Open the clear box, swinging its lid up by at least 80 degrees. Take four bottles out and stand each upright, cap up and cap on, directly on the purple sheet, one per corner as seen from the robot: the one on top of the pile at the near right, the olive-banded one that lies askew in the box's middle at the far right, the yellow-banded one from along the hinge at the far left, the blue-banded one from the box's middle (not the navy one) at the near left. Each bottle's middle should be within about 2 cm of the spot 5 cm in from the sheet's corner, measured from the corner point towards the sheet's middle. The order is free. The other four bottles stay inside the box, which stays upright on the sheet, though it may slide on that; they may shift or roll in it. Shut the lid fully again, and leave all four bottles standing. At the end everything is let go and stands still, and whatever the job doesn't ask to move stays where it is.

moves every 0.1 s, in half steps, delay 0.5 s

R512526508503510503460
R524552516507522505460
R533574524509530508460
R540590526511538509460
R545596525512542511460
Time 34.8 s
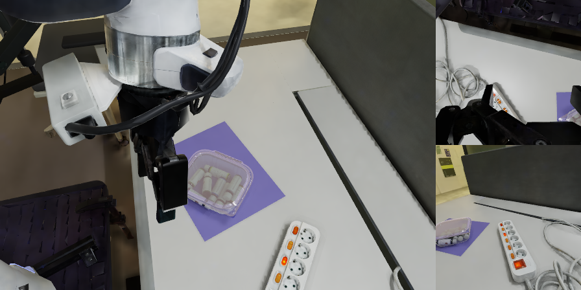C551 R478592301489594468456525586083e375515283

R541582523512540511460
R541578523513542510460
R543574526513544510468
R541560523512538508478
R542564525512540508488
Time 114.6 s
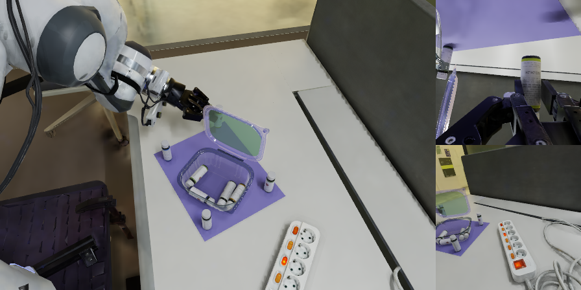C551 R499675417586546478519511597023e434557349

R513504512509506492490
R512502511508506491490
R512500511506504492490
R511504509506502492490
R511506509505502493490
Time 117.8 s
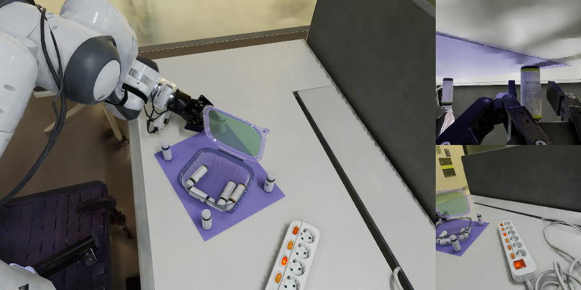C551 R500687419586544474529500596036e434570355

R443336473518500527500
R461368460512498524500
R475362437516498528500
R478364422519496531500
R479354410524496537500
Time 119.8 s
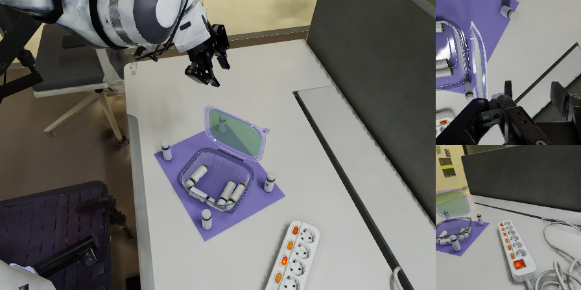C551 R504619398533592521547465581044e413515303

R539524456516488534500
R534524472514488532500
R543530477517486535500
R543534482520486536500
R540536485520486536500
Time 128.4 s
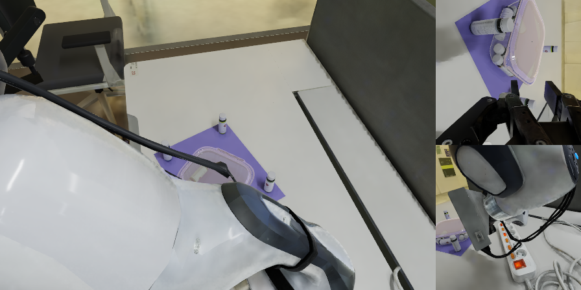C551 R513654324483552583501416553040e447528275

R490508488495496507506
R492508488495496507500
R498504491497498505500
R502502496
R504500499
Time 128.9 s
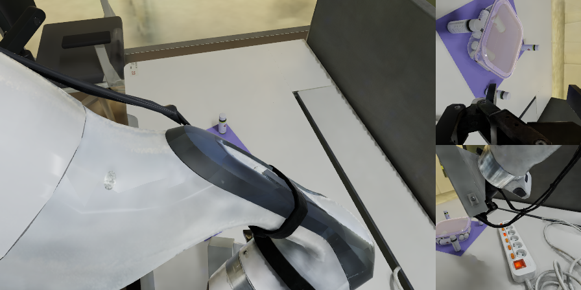C551 R513640323483554583501416555083e438522278

R507500502
R508500504
R508500504
R504502502
R503504500
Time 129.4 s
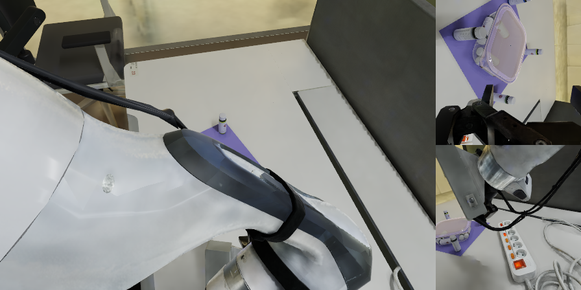C551 R511641321481555581503417556083e438522278

R502504499
hold
hold
hold
hold
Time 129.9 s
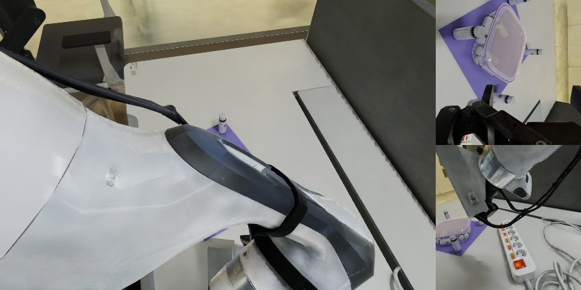C551 R512641322480555581502418557083e438522278

hold
hold
hold
hold
hold
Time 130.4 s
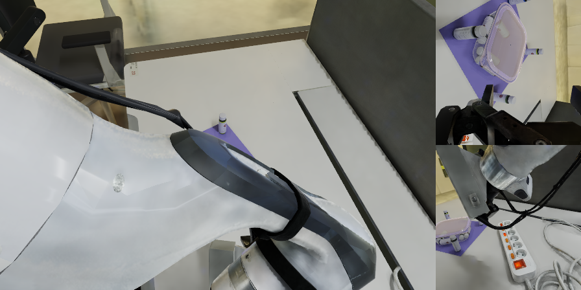C551 R512641322480555581503417556083e439522278

hold
hold
hold
hold
hold
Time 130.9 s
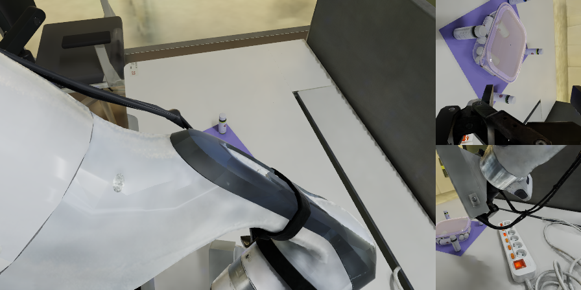C551 R513641322480555581503417556083e439522278

hold
hold
hold
hold
hold
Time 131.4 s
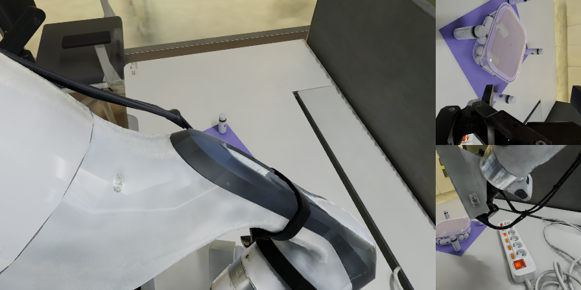C551 R512641322480555581503417556083e439522278

done
